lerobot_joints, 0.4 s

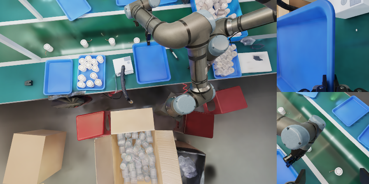R joints -73 -53 -112 -76 81 16, 375 -295 614, 49 -1 -87, -3 -100 -1, 87. L joints -119 -135 -72 -111 106 -76, 431 -80 239, -49 59 -64, 41 -50 -76, 13. Camera 197 432 1216, 9 -15 -98, -84 -54 0
{"right_j1.pos": -72.7, "right_j2.pos": -53.2, "right_j3.pos": -112.3, "right_j4.pos": -76.4, "right_j5.pos": 81.2, "right_j6.pos": 16.1, "right_grip.pos": 99, "left_j1.pos": -119.3, "left_j2.pos": -134.7, "left_j3.pos": -71.9, "left_j4.pos": -111.2, "left_j5.pos": 106.1, "left_j6.pos": -76.5, "left_grip.pos": 14}

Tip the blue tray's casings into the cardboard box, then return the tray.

{"right_j1.pos": -72.7, "right_j2.pos": -53.2, "right_j3.pos": -112.3, "right_j4.pos": -76.4, "right_j5.pos": 81.2, "right_j6.pos": 16.1, "right_grip.pos": 99, "left_j1.pos": -125.9, "left_j2.pos": -152.0, "left_j3.pos": -63.3, "left_j4.pos": -103.9, "left_j5.pos": 101.0, "left_j6.pos": -80.7, "left_grip.pos": 0}
